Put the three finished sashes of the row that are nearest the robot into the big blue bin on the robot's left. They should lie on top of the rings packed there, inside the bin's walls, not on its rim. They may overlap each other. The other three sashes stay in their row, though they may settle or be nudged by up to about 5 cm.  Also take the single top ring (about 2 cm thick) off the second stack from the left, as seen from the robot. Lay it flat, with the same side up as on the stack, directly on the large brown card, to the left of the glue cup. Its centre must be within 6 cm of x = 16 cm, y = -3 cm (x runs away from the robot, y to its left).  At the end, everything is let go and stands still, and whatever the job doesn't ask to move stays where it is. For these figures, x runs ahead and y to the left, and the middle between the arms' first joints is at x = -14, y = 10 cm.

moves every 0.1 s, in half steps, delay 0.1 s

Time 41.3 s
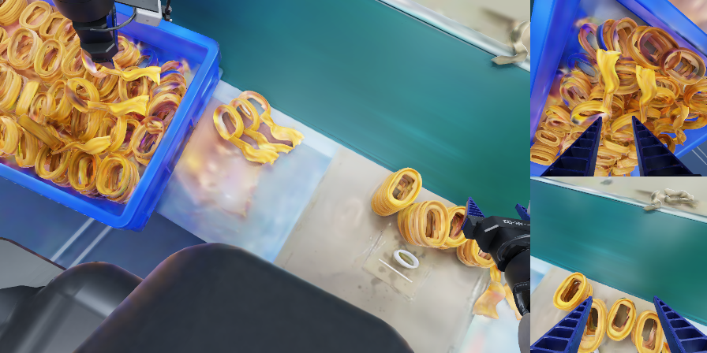C576 R598667278512566574599499484081e579634166 L426668349493600498515499401040e396590299

R455532483465496505500
R458530484468496506500
R474518492481496502500
R479516492483498501500
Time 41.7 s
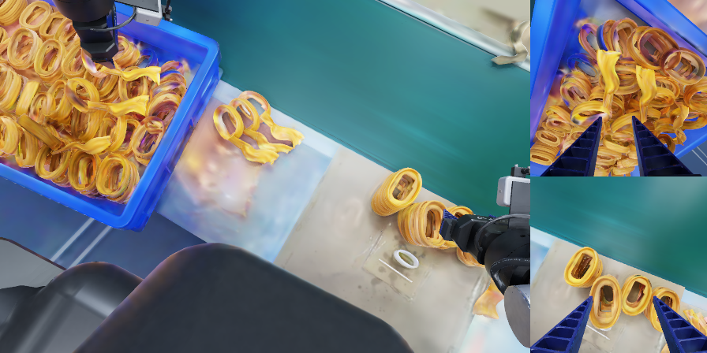C576 R589674274507583555599500487079e586630177 L426667349493600499515500401040e396590299

R477520489481500502500
R479516492484498503500
R483514492486498502500
R489508496490500502500
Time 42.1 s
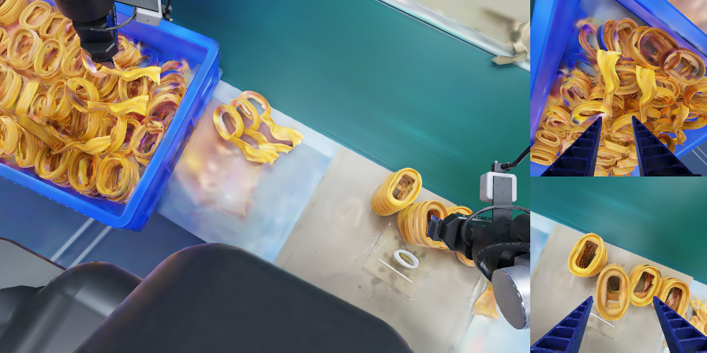C576 R585678272506589544599500488079e587630183 L426667349493600499515500401040e396590299

R490508498492500502500e513484514
R489508496492500502500e514480511
R491508495492498502500
R491508495492498502500
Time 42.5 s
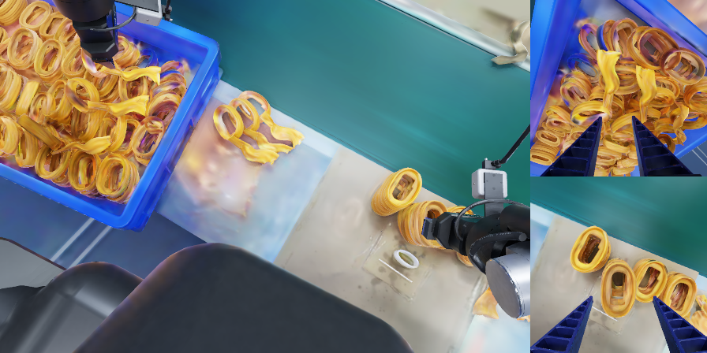C576 R582679271504592539599500488079e589627186 L426667349493600499515500401040e396590299

R491508495491500500500
R492506497494500501500e511482510
R496504500e512480501
hold
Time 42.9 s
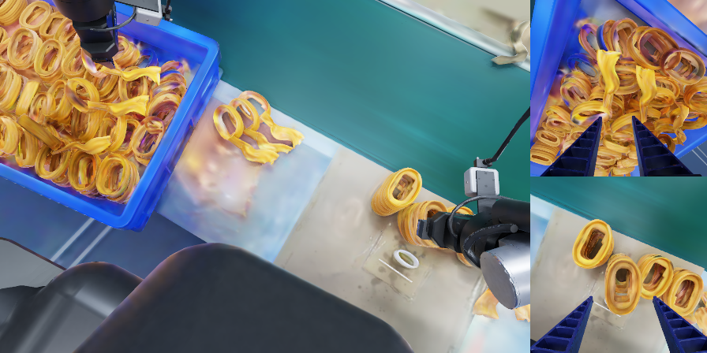C576 R581680270504594534599500489079e590626189 L426667349493600499515500401040e396590299

hold
hold
hold
R500512500500506500500
R499524503500512500500
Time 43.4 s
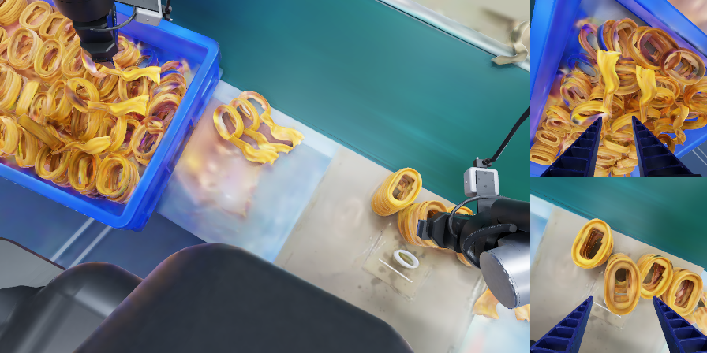C576 R581681270504594534599500488079e591625189 L426667349493600499515500401040e396590299

R496532502500510500500
R497528503
R497522503498504501500e502498504
R499512503e505492502
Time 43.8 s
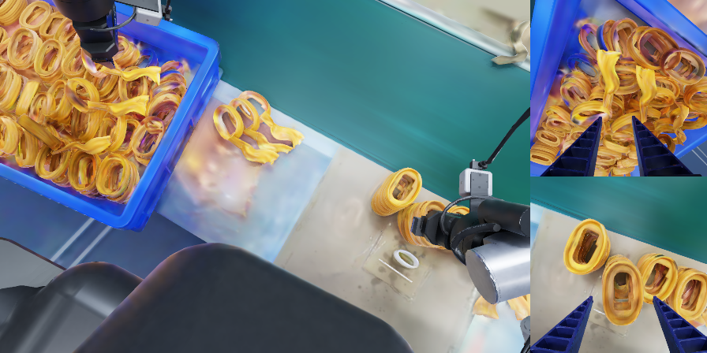C576 R581686271506594534598500482079e589628189 L426667349493600499515500401040e396590299

R501508502
R501512502
R500514504
R500514504
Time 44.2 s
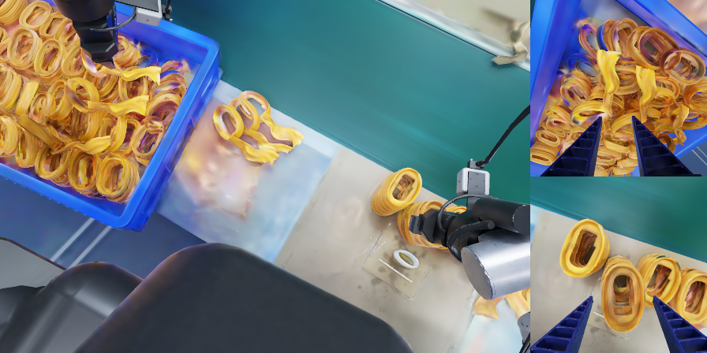C576 R581688272507594534598500481079e590627190 L426667349493600499515500401040e396590299

R500514504
R499508503
R498502501500498500460
R500500500500498500460
